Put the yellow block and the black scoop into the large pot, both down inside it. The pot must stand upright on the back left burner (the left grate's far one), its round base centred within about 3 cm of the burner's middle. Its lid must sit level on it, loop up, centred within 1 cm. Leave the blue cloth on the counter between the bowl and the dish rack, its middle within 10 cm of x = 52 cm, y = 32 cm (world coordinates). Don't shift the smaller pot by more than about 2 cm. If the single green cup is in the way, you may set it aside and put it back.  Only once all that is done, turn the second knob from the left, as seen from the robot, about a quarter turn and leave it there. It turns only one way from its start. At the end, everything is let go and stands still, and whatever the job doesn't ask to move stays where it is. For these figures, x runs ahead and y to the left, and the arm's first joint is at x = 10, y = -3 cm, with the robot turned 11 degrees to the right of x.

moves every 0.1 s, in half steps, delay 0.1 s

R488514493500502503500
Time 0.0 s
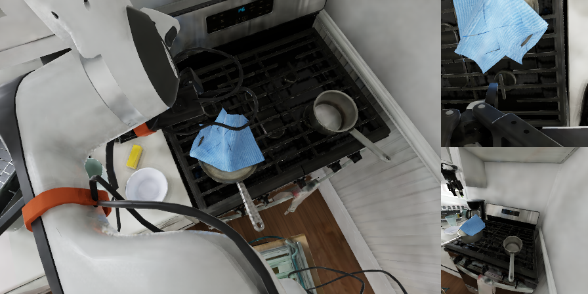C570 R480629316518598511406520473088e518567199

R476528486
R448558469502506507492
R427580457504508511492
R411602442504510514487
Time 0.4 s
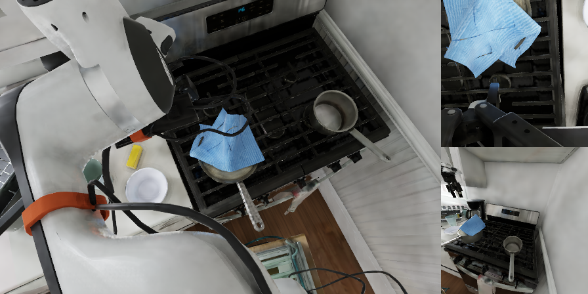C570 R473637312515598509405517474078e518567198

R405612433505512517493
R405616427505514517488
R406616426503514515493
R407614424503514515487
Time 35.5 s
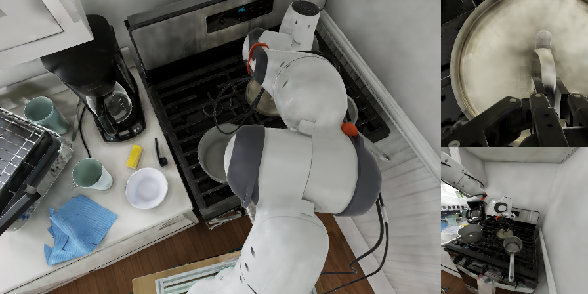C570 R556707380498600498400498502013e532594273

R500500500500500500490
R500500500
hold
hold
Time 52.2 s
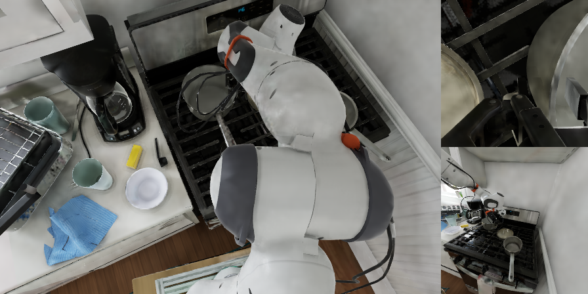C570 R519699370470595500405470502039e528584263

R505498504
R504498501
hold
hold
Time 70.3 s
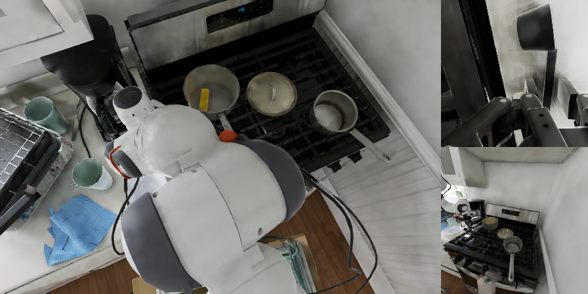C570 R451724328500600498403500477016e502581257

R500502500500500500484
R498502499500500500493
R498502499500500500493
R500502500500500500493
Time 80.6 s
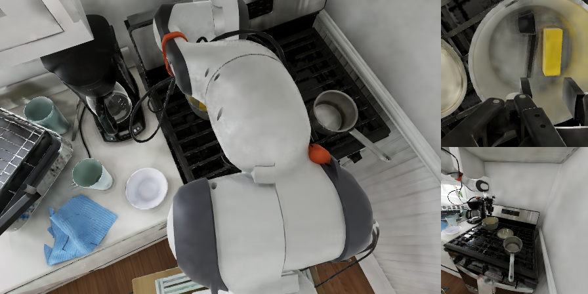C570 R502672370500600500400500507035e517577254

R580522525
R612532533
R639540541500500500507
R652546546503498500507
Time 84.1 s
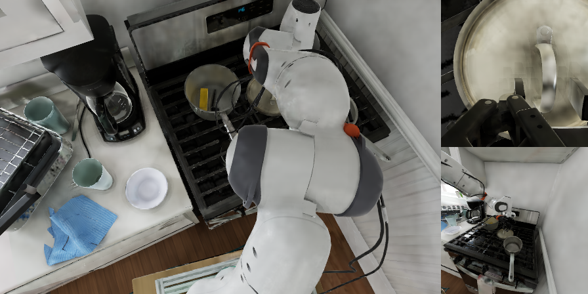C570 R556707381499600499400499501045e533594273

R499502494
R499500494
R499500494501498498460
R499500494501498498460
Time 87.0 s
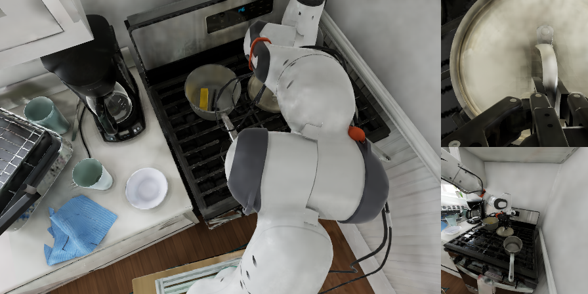C570 R556694380500600500400500500013e532590268

R436366500
R403386494
R363424486
R342452480
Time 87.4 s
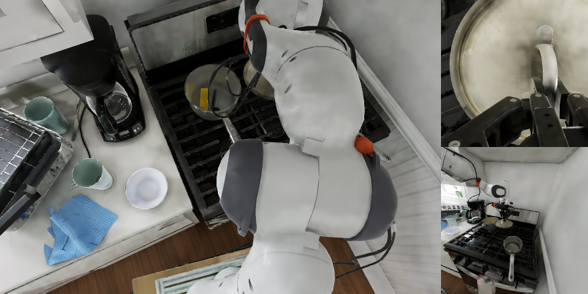C570 R541673380499600500400499498013e527583262

R333478472
R334492465
R343500463500506497490
R355502464500506497490
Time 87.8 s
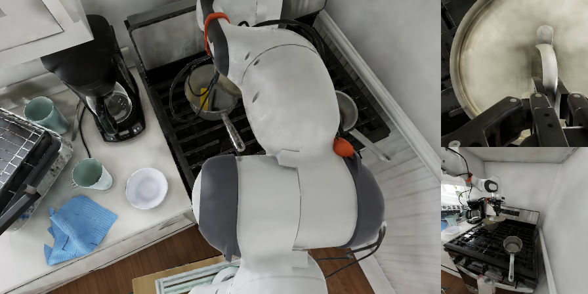C570 R515671376499600499400499498013e520580258

R383516471501506498490
R408532478501506498490
R447546489504506498490
R477554500506506499490
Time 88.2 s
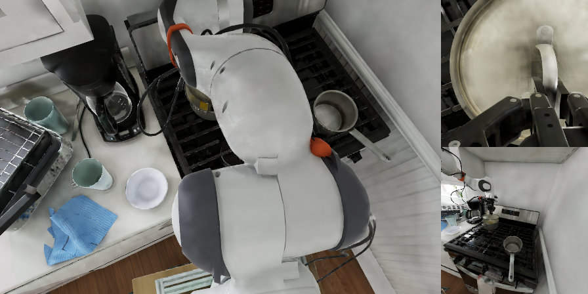C570 R501673371500600497400499498013e517579257

R493556505506508499490
R501556508506508499490
R500542513506506499490
R500530516506506499490
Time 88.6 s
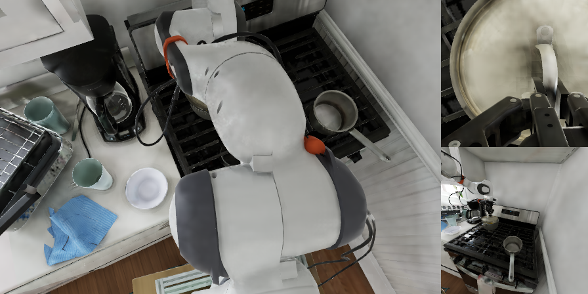C570 R500679370500600498400500498013e516579257

R499518517504506501490
R499514517504506501490
R499512517504506501490
R499512517504506501490
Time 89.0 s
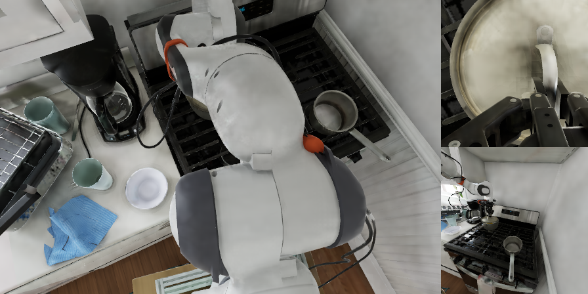C570 R501680370500600498400500499013e517579257

R499512514504506501490
R497510510
R495506506
R496502502
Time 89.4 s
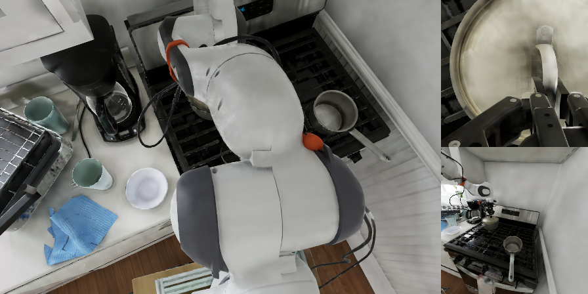C570 R501682372500600500400500501013e516580258

R496498499
R497496500
hold
hold
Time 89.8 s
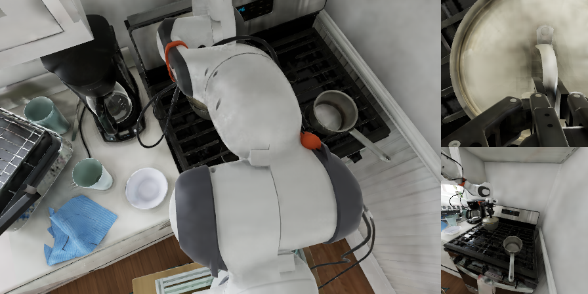C570 R500682372500600500400500501013e516580258

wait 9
R500502497
R500506497
R500512497
R498518496
R498520496
R498522496
R498520499
R499518502
R499516502500500500536
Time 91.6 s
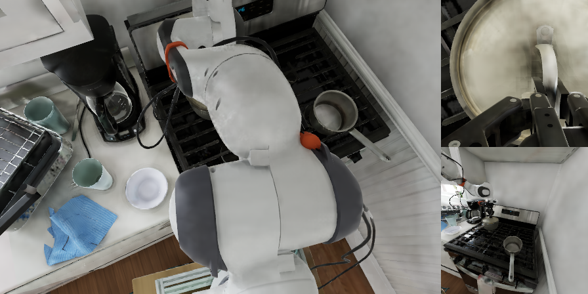C570 R500683372500600499400500501013e516580258

R500514503500500500536
R500512503500500500534
R500512500500500500525
R500510500500500500516
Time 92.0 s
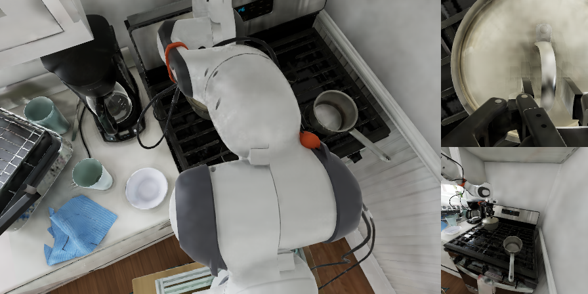C570 R500684372500600500400500501041e516580259

R501508498500500500507
R501504498
hold
hold
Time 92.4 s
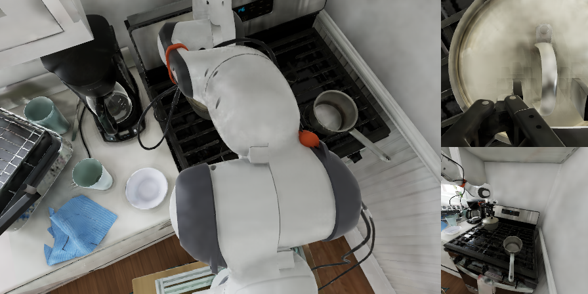C570 R500685372500600500400500501048e516580259

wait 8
R500476500
R500454500
R509436492499504504500
R518426481498510509500
R542436457495524519494
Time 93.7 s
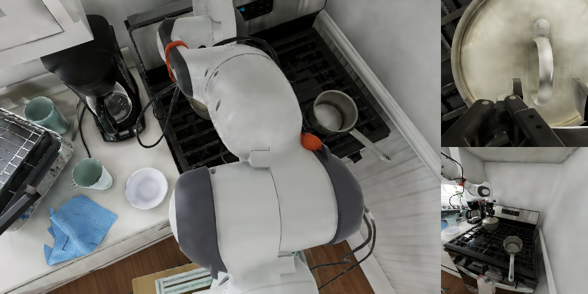C570 R501678372497600502400497505048e517578255

R564452438496536528494
R592484410498552532492
R609508388501564534500
R616526373505574532500
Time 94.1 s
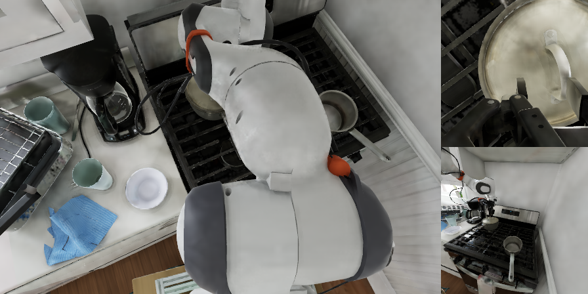C570 R513675365483599503405483527039e520574247

R615536364505580532500
R612540359505582532500
R606540359504582534500
R606542362501580534500
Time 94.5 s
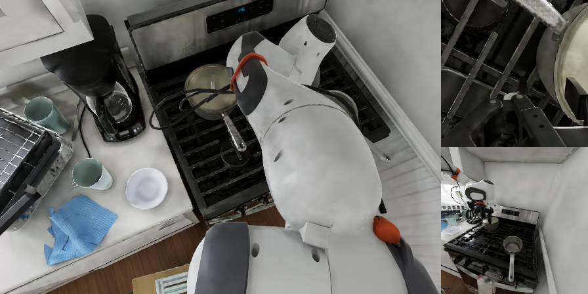C570 R532682347470594516429467562039e523569234

R605542367500580536500
R603544370497578539500
R599544375498576542500
R593546380495574542495
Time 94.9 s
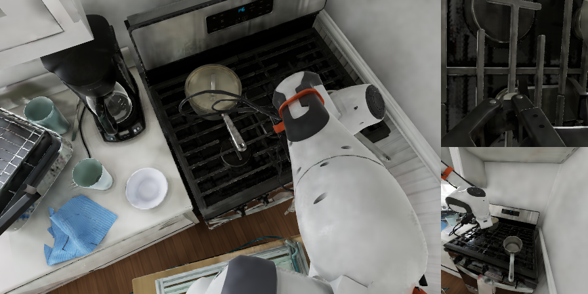C570 R553691325460586531475458587038e525567224

R586548382494572543495
R572552383490570545495
R559552386487570546500
R540560389481572546500
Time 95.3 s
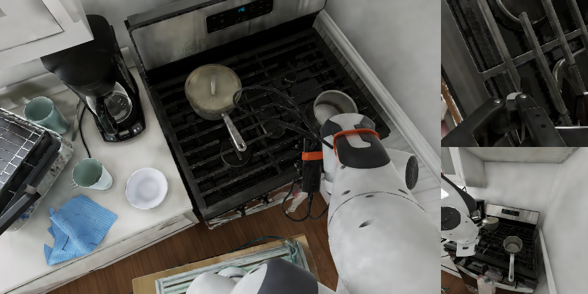C570 R566700306458580543519462590033e529567220

R524566392477572545500
R492576394473574540500
R469584397470576535500
R441594400467578525500
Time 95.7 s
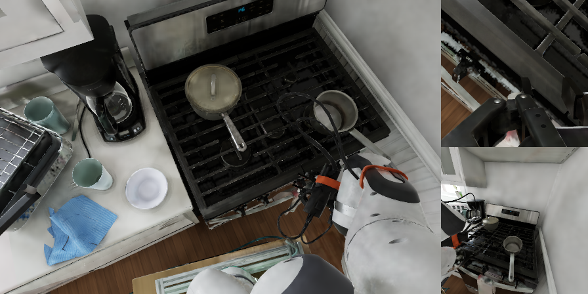C570 R567710291460578548554477581033e530567220

R425600402464578520500
R424592419470568515500
R429580439476556511500
R451562469484536508500
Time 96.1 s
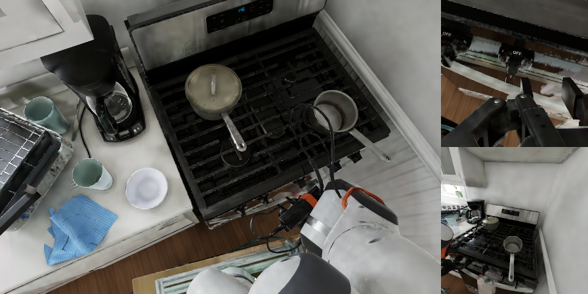C570 R555726276472582550584496554033e531567222

R470552486489520504500
R489536501494508501500
R501524506
R507514511
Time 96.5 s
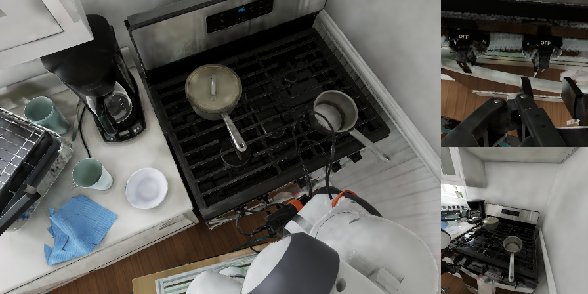C570 R551730273474584549588499548033e532568226

R510508513
R510504516
R509504515
R507504513
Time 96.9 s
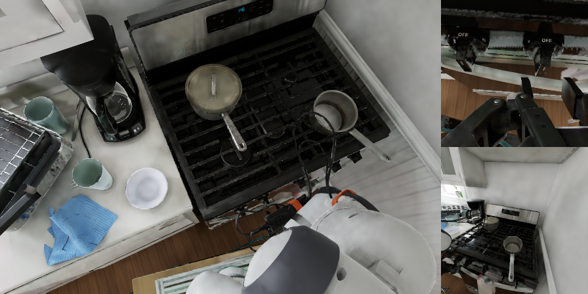C570 R552730274475584549588499548033e532569227

R505506507
R503504502
hold
hold
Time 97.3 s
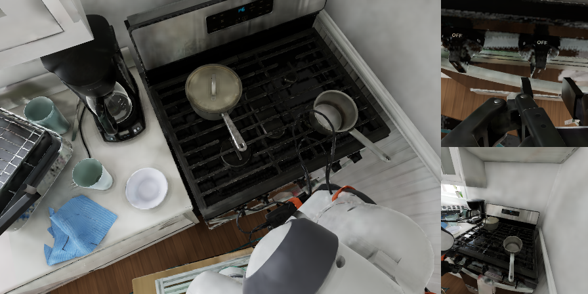C570 R553731275475584548587498549033e533569229

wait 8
R498502503
R495506506
R493516512
R490526515
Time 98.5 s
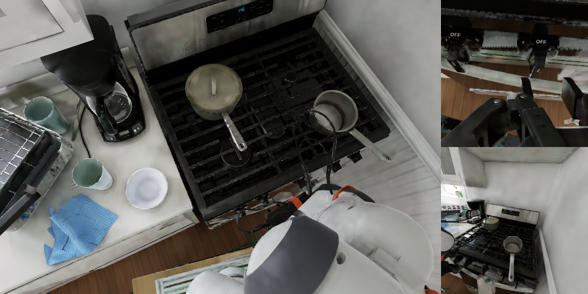C570 R553732276475584549587498548033e533569230

R488536518
R488542518
R489542517
R490540515
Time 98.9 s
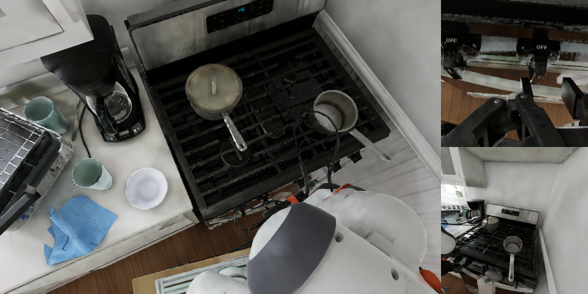C570 R551735278476583550588497548033e535571235

R490536515
R492532514
R493524509
R492518507
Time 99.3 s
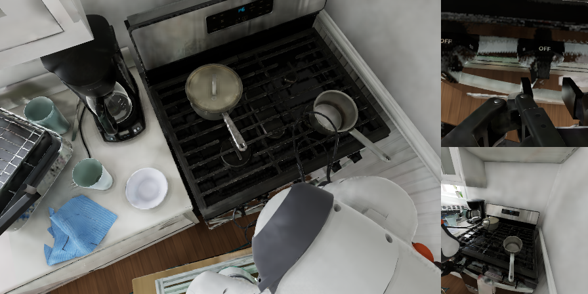C570 R551738279475584549588498548033e537573240

R490514503
R487510500
R481508498
R478508495
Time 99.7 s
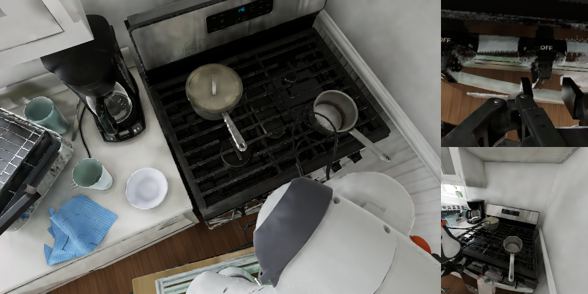C570 R551739279476584549588497548033e537574241

R479508494498492499500
R482508494501486496500
R487506494505478491500
R489506494506472487500
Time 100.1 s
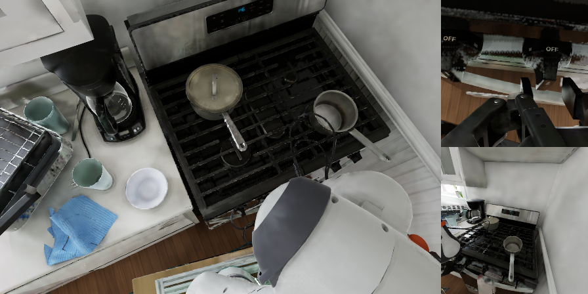C570 R549739279475584549584493554033e537574241

R491506493509464482500
R491506493510458477500
R492506491511454476500
R492508491513454474500
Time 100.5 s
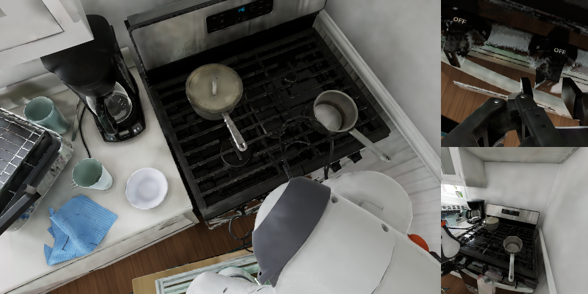C570 R549739279475584549572483567033e537574241

R495508491513452474500
R492508491513452474500
R491508493513450474500
R489510491513450474500
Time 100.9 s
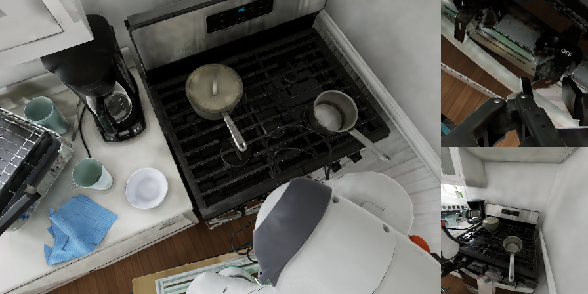C570 R550739279476584549551468580033e537574241

R488510493513450474500
R488512493511450476500
R488512493511450476500
R487514494511450476500
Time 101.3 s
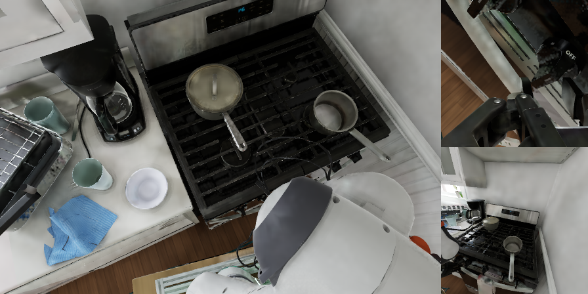C570 R551739279476584549522455587033e537574241

R487514494511450476500
R487516494511450476500
R487516494510450475500
R488518496511448473500
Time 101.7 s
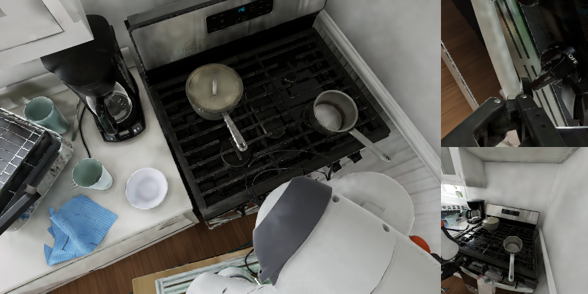C570 R550739279476583550498448586033e537574242

R488518496511448473500
R490520497511450473500
R490520497510454477500
R492520497509458479500
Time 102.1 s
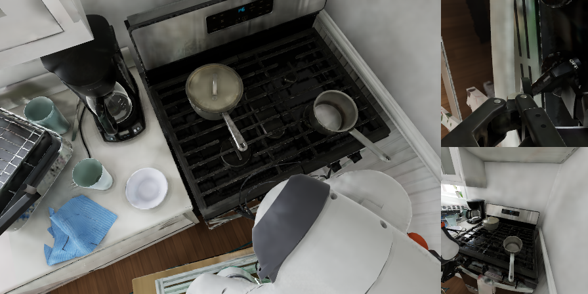C570 R550739279476583550470445578033e537574242

R492518497505466484500
R494518495504472485500
R494516495502480491500
R494516495499488494500
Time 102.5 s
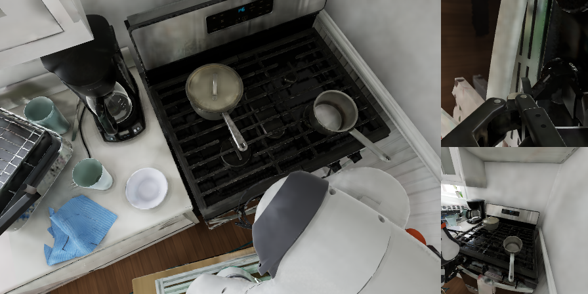C570 R549740280475583550455445570033e537574243

R497514495497492498500
R497514495497494500500
R497514495
R497514495
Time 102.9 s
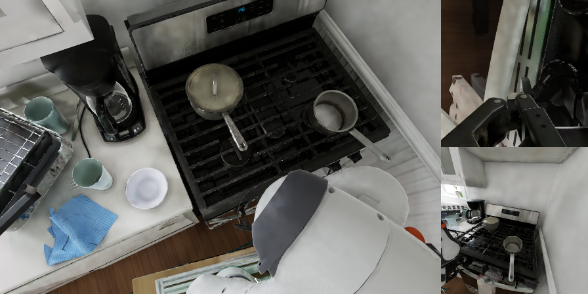C570 R549740280475583550453445569033e537575244

R497512495
R497510495
R499508494
R501504496
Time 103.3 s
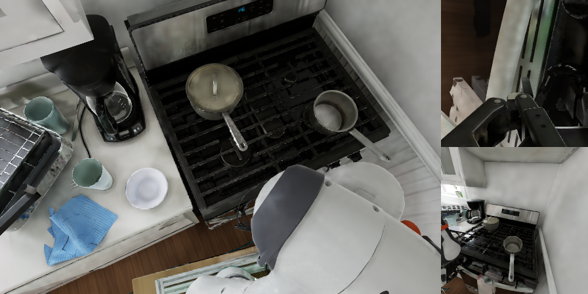C570 R549741279474584549452445569033e537575246

hold
hold
hold
hold
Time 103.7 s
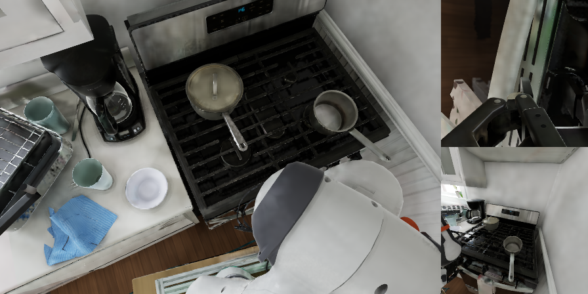C570 R549742279474584548452445569033e538576246

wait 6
R502484497
R503472492
R514450483
R520430475
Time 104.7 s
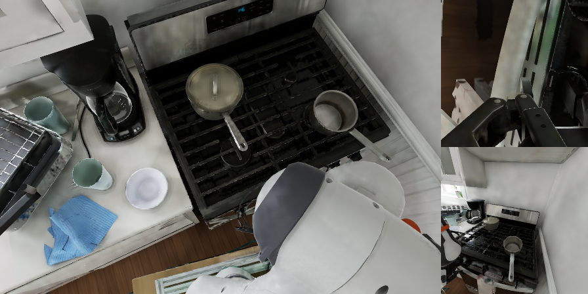C570 R550741277473584546451446569033e537575244

R536422477503506500500
R548424484506506499500
R545438492506506499500
R537454499506506499500
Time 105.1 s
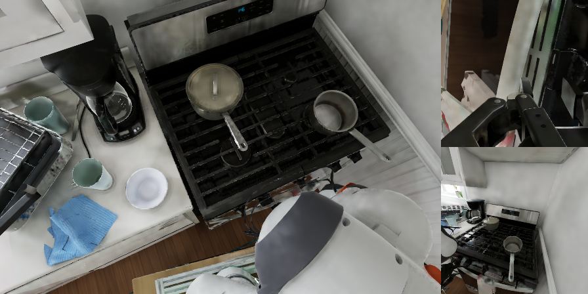C570 R558733274474585546451447569033e536571234

R516470500504504501537
R502480501502504501537
R493486502502502501534
R490488503502502501525
